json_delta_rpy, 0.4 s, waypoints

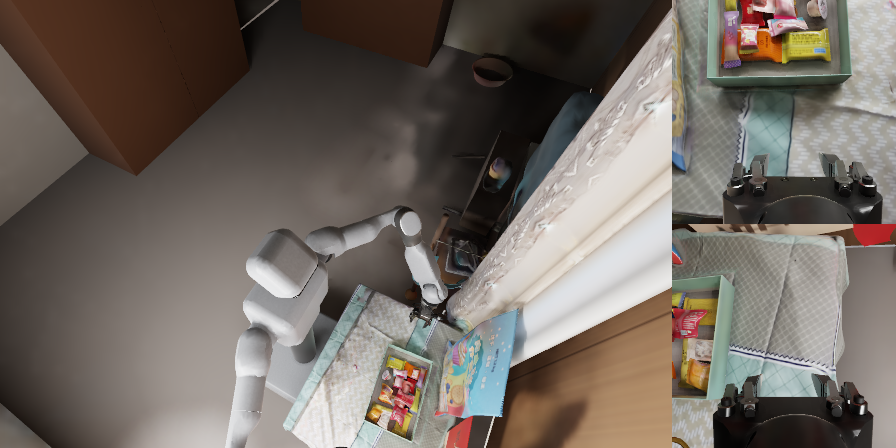R 461 -317 127, 29 29 -91, 14 -95 -26, 55. L 461 301 130, 0 -20 -98, -100 -8 2, 56. Camera 367 -347 1858, -25 47 -84, 88 47 0

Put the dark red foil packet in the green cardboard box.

{"done": true}
